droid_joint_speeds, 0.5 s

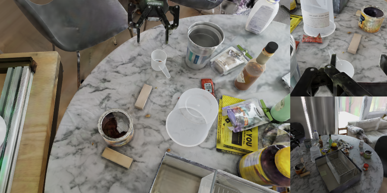R joints 40 44 4 -91 -38 82 -29, 460 216 97, -9 -88 -47, -100 7 4, 70. Camera 414 -177 549, 3 45 -90, 100 -6 0

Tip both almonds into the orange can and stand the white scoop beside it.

[0.03, 0.07, -0.01, 0.04, -0.03, -0.01, 0.01, 0.17]
